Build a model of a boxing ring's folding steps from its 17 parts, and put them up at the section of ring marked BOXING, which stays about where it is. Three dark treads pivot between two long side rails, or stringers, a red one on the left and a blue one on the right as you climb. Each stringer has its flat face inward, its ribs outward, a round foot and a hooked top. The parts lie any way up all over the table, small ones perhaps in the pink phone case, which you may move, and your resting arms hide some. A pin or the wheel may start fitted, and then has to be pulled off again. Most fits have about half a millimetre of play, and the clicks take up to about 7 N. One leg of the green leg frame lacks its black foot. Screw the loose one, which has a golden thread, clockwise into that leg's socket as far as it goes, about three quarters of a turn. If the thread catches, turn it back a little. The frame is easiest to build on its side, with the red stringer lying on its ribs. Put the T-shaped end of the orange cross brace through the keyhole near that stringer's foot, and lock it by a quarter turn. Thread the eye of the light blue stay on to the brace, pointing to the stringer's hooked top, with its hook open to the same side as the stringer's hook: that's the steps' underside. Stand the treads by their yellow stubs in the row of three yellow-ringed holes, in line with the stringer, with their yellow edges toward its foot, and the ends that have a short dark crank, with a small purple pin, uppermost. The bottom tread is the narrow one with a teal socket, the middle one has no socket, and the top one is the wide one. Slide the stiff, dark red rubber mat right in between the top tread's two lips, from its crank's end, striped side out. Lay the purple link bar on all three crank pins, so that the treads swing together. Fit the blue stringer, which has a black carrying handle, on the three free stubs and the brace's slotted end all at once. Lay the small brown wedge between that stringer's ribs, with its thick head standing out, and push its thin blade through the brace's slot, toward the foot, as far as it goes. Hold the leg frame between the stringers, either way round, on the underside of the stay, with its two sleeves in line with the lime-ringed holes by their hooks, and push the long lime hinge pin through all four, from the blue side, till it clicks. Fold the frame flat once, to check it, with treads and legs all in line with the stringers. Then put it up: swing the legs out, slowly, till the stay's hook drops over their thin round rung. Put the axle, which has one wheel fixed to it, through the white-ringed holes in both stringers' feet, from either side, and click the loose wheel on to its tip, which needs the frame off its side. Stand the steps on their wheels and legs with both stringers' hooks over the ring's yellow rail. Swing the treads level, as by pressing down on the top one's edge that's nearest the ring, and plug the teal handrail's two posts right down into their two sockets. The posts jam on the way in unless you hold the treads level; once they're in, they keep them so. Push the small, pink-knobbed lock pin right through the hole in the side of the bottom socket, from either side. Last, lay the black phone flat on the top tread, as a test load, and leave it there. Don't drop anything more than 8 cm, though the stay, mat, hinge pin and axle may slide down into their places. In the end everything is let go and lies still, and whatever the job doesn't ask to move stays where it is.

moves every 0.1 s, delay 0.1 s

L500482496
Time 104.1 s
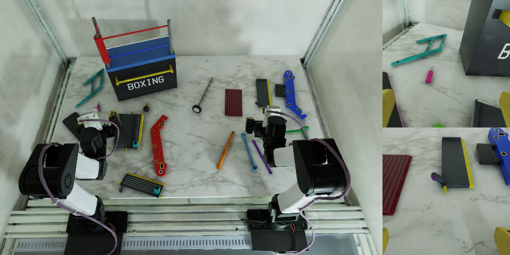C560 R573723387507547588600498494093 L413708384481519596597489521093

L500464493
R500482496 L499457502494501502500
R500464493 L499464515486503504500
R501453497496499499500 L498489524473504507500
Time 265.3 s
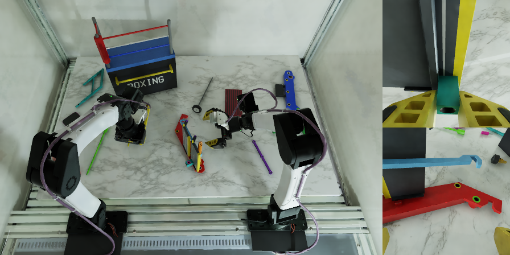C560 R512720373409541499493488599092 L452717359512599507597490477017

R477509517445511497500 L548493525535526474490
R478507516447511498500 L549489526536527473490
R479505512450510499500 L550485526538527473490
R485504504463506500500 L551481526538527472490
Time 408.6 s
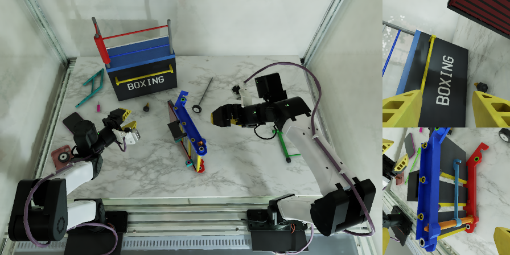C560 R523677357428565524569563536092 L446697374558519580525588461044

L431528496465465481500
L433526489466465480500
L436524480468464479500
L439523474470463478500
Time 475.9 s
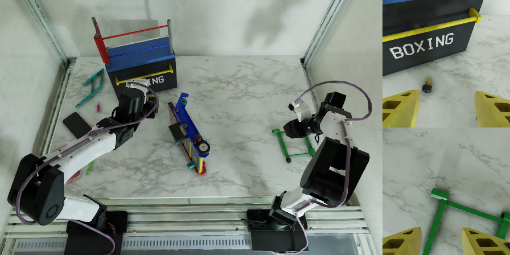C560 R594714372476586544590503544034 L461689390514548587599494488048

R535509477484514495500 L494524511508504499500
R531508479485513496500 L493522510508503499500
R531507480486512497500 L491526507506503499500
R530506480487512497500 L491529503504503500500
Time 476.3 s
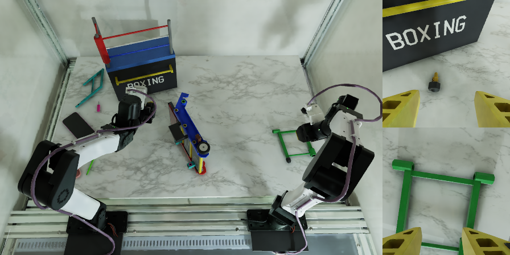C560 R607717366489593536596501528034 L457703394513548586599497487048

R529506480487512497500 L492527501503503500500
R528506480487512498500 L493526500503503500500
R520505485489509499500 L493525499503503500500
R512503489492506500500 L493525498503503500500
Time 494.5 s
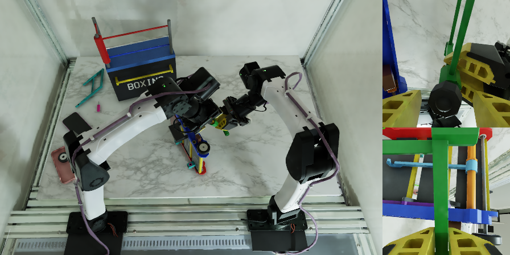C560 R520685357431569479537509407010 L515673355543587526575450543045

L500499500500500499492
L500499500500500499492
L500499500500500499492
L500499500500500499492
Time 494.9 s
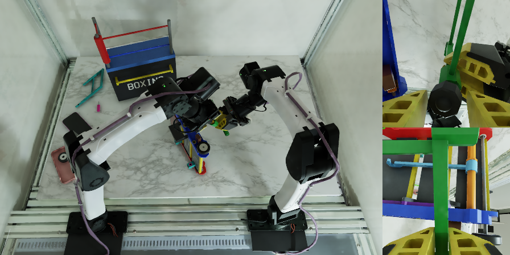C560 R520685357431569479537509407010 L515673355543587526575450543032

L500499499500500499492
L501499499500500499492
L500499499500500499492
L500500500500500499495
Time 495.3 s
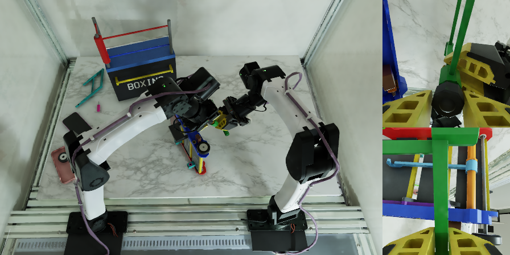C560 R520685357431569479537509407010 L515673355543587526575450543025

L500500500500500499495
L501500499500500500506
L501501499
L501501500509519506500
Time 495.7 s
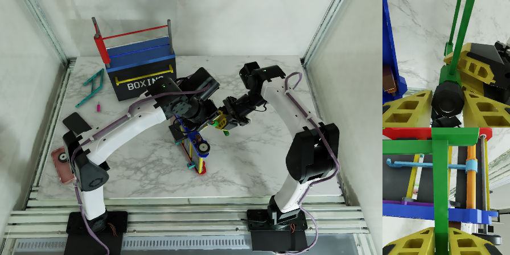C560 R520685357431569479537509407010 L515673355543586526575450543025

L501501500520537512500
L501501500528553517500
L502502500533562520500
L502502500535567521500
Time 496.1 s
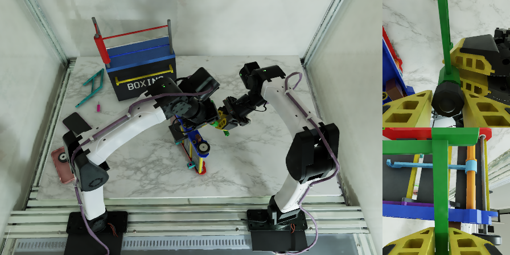C560 R520686357431569479537508407010 L516673355543586526588453510025

L502503500536568522500
L502503500536569522500
L502503500536569522500
L502504500536570522500
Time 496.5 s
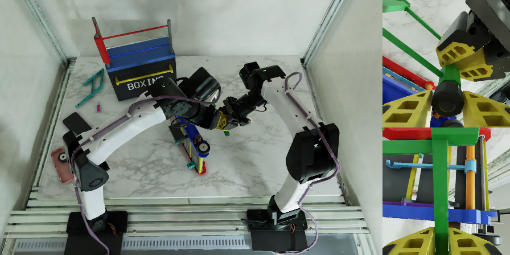C560 R520686357431569479537508407010 L516673355544586526578478441025

L502504500536570523500
L502504500537570523500
L502505501537569523500
L501505501537569523500
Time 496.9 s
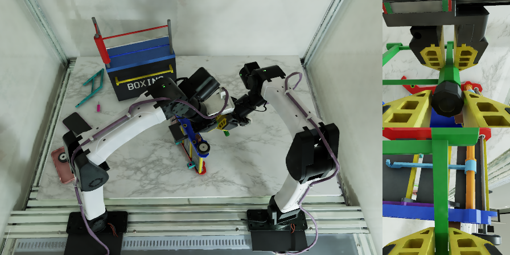C560 R520686357431569479537508407010 L516673354545586526524517404025

L501505501536569523500
L502506501537569523500
L501506501537570523500
L501506501537569523500
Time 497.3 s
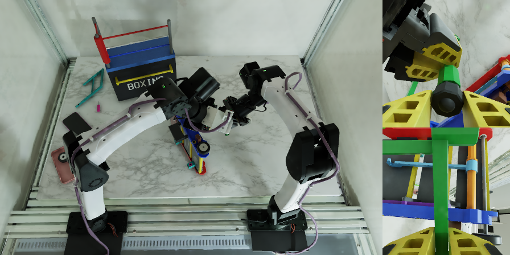C560 R520685357431569479537509408010 L516673354545586526465543417025

L502506501537570524500
L502506500528552518500
L501506500517533512500
L501506500509518507500
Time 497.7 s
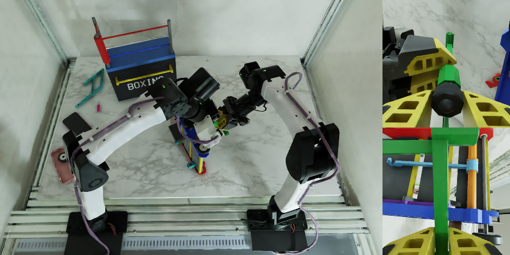C560 R519685357430569479537509408010 L516673354545586526418551474025

L501506501505510505500
L501506501502506503500
L501506500501504503500
L501506500
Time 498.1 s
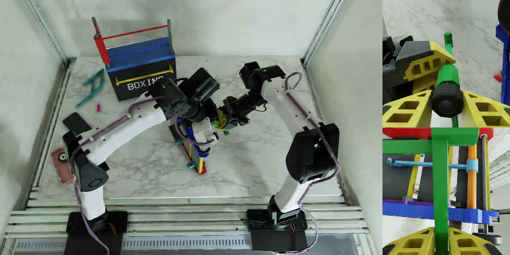C560 R520685357430569479537509408010 L516673354544586526414549486024

L501506500
L501505501
L501505500
L501505500
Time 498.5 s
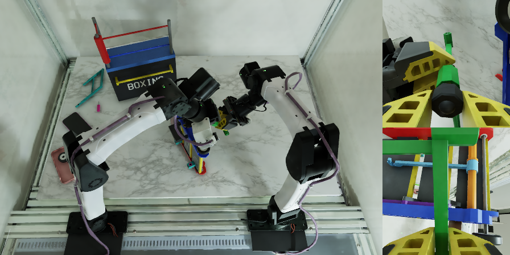C560 R520685357430569479537509408010 L516674354544586526413548488024

L501505501
L501505501
L501505500
L501504500
L500503500
R499498499
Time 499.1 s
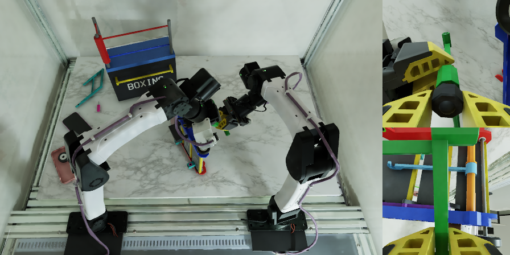C560 R520686357431570479537509408010 L516674354544586525413548488024

R498498499
R498498499
R498498500 L499499499500499500520
R498498500 L498497499500499500520
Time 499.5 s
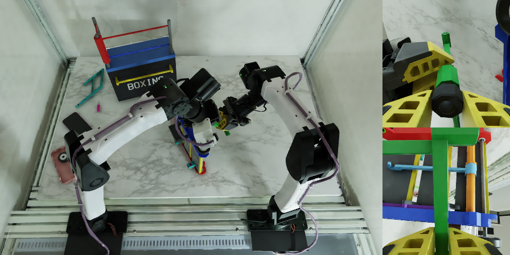C560 R520686357432570479537509408010 L516674354544586525413548488024

L497495499500499499512
R502502501 L496489498
R503503502 L496487497491480492500
R503503502 L495488498481461486500
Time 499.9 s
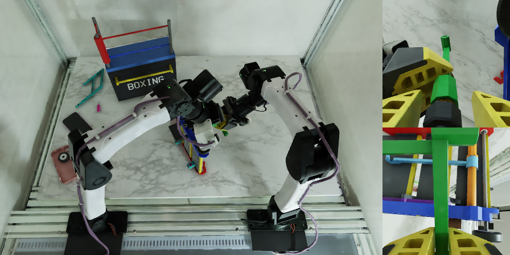C560 R519685357429567478537509407010 L517677354542587524412546486043

R503503501 L496487498473446482500
R503503502 L496487498469438479500
R502502502 L496487498467434478500
R502502501 L497486498467431477500
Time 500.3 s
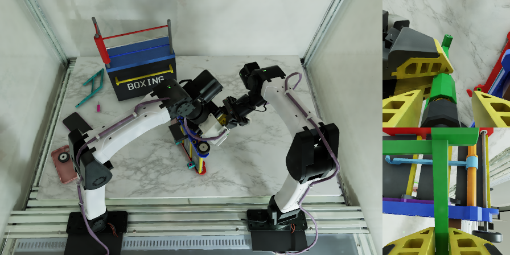C560 R519685357429567478537509407010 L517677354542588524437547438043

R502502501 L497486498466430476500
L498485499466430476500
L498485499466430476500
L498485499466429476500
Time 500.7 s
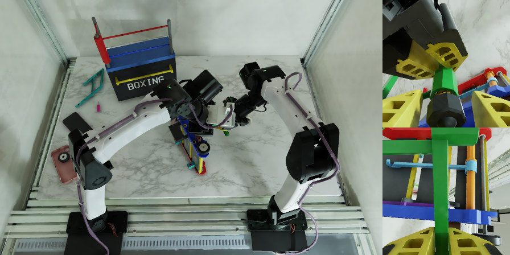C560 R520686357431569479537508407010 L517677354541588524499527404043

L498485499466429476500
L498485500466429475500
L499484500466429475500
L499484500466429475500
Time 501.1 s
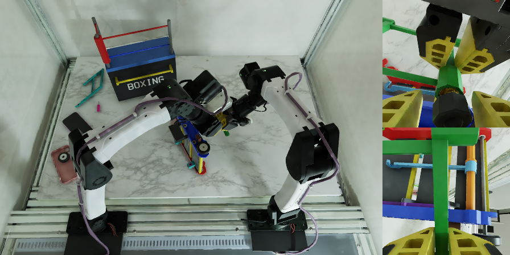C560 R520686357431569479537508407010 L517677354541588524557496418043

L499484500466430475500
L499484500466430475500
L499484500466430475500
L499484499466430475500
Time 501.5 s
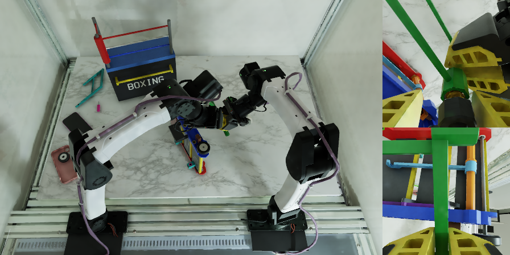C560 R520686357431569479537508407010 L516677355540588524591462486043

L499484499476449481500
L499484499486468486500
L499484499494483491500
L499484500498491493500
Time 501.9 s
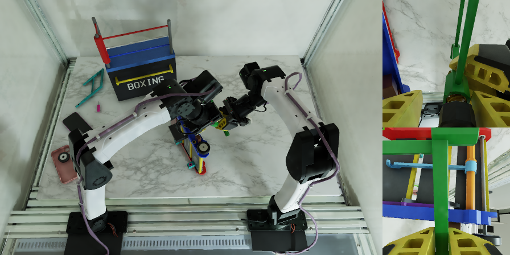C560 R520686357431569479537508407010 L516677355540588524580453538043

L498484500500495494495
L499484500501497495495
L499484500501499495492
L499485499502500496492
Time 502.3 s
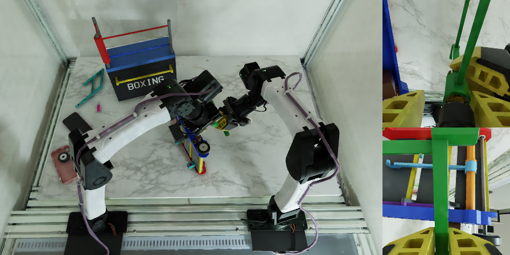C560 R520686357431569479537508407010 L516677355540588524577453544038

L499485499502500496492
L498487498502501497492
L498489498501501498492
L498492498501501498492
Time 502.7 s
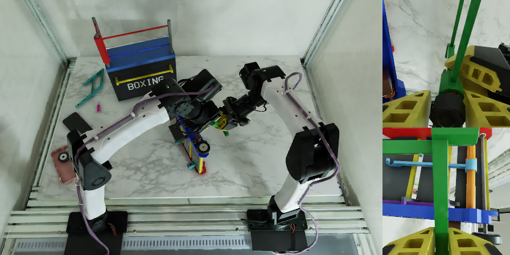C560 R519685357430568478537508407010 L516675355542587525575451544027

L499497499501501500492
L500497499501501500495
L500498499500500500495
L499498500500500500506
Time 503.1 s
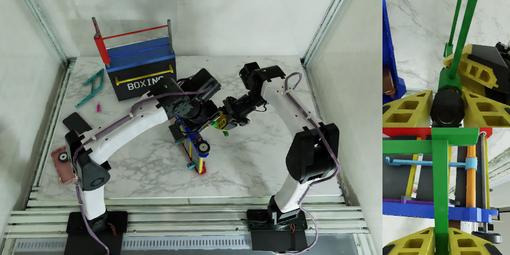C560 R519685357430568478537508407010 L516674355543587526575450544025

L499498500
L499498500
L500498499
L500498500
R501501501
R501502501
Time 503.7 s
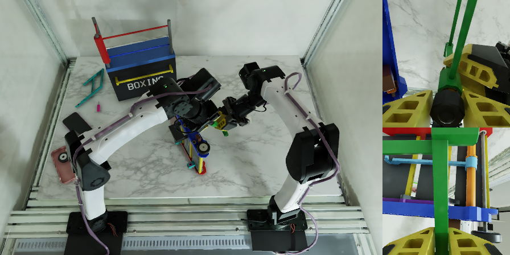C560 R519685357430568478537509408010 L516674355542587525575451544025

R501502501
R501502501
R501502501
R501502501
R501502501
R501502501
R501502501
R501502501 L502500500
R501502501 L502500501511519505500
R501502501 L502500501521538511500
R501502501 L502501501529554516500
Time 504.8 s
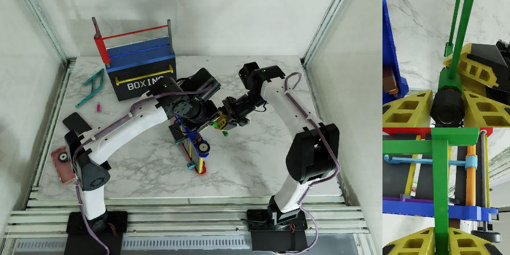C560 R519685356430568478537509408010 L516674355542587525579451537025

R501502501 L502501501533563518500
R501502501 L502501501536567520500
R501503501 L502501501537569521500
R501503501 L503502501538570521500
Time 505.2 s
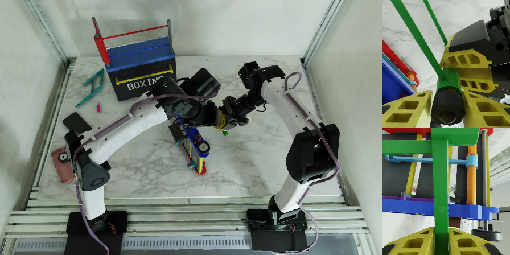C560 R519684357429567478537509408010 L516674354543587525590463475025

R502504501 L502502502538570521500
R502504501 L503502502538570521500
R502505501 L503502502538570521500
R503505501 L503503502538571521500
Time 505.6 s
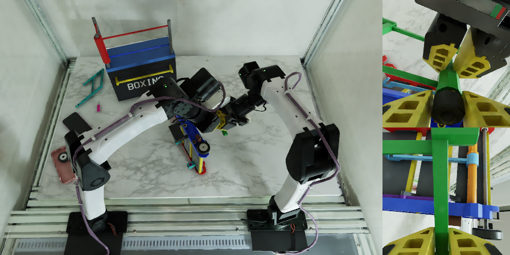C560 R518684356429567478537509408010 L516674354543587526556497417025

R503505501 L503503501538571521500
R503505501 L504503501538570521500
R503505501 L504503501537570521500
R503505502 L504504501537570521500
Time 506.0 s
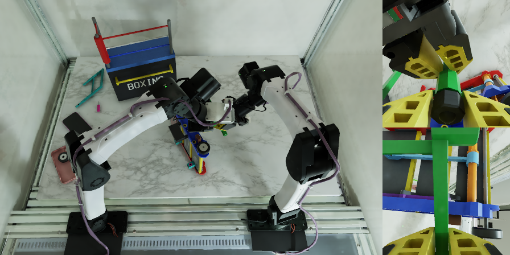C560 R518684356429566478537509408010 L516674354543587525490532406025

R503506502 L504504501537570521500
R504506502 L504504501537570521500
R504506502 L504505501537570521500
R504506502 L504505501527551515500
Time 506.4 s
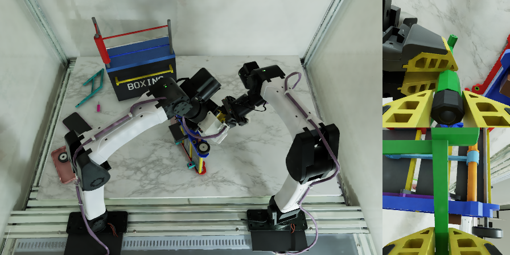C560 R518684356428566478537509408010 L516674354543587525430550448025

R504506502500501497491 L504505500517532509500
R504507502500501497491 L503505501509517505500
R504507502500501497491 L503505501505510503500
R504507502 L503505501503507501500
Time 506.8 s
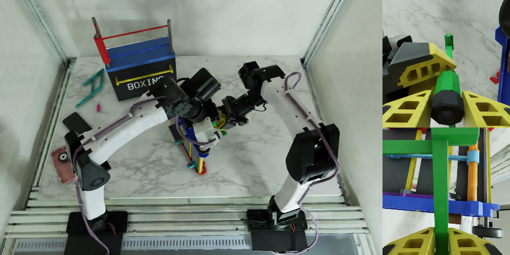C560 R518683356428566478537510408010 L516674354543587525414548481024

R504506502 L503505501502505501500
R504506501 L503505501501503500500
R503506501 L503504500
R503505501 L502503500
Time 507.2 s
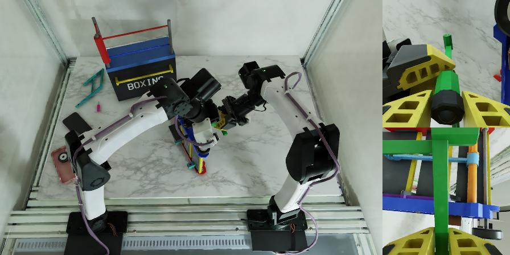C560 R518684357429567478537510408010 L516675354543587525413547487024

R501504500 L501502499
R500502500
R500502500
hold
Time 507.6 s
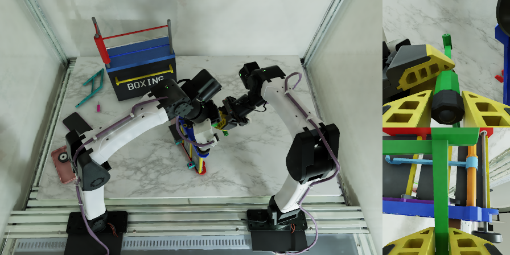C560 R519685357430568479537509408010 L516676354543587525413547488024

hold
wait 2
L500499500500499500514
L500499499500499500514
R497496499 L500499499499499500508
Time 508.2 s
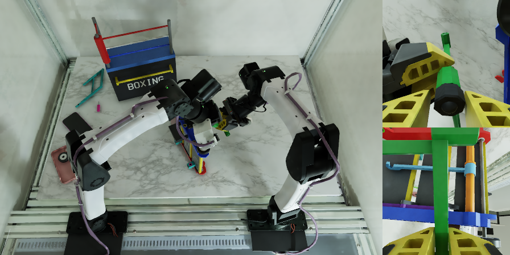C560 R521687357434572479537508408010 L516675354544586526413548488033

R490487498499499508491 L499503499
R488485497499499509491 L500505499
R488485497499499509491 L500505499
R488485497499499509491 L499506499490483497500
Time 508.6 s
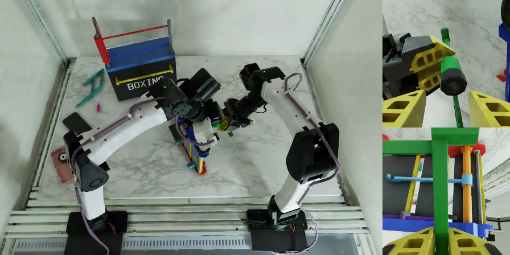C560 R522689357436574480537507407010 L517674354545585526414549488037

R490486498499499509491 L499507499480466492500
R492488499499500507491 L499508499473453487500
R494490499500500505491 L499508499469446485500
R494491499500500505491 L499508499467442484500
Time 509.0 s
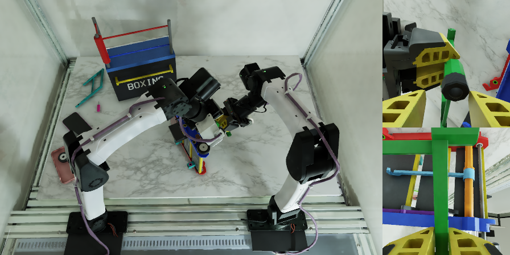C560 R521688357433572479537508407010 L517673354545585527427553456037

R495491499500500505491 L500508498465440483500
R496493499500500504491 L501508498465440482500
R500499499 L501508499465439482500
R502503499 L501507499465439482500
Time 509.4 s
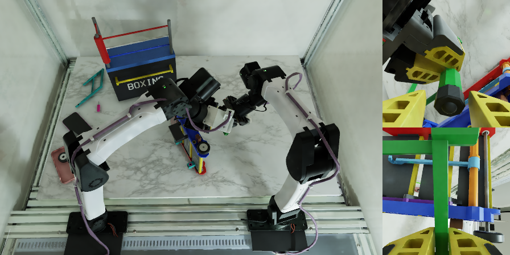C560 R519685357429567479536510407010 L517673354545585527476541412037

R503504499 L501507499465439482500
R503504499 L501507500474456488500
R503504499 L501508500484473493500
R503504499 L500508500491486498495
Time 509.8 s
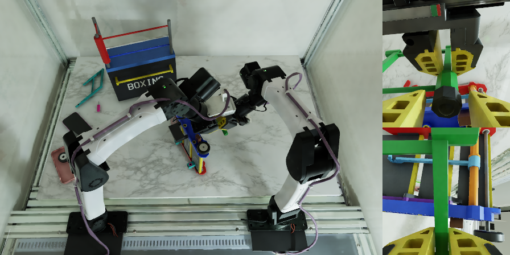C560 R519685357429567479536510407010 L517673354545585527530514406037

R503503499 L500509500495493500495
R503503499 L500509500497497502492
R502502499 L500509500498499502492
R501502499 L500509500498500503492
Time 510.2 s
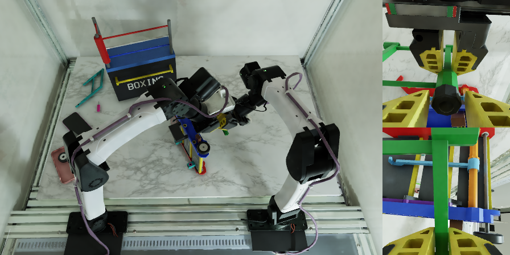C560 R519685357430568479536509407010 L517672354546585527538509408029

L500509500499500503492
L500508500499500503492
L500507500499501502495
L500507500499501502495
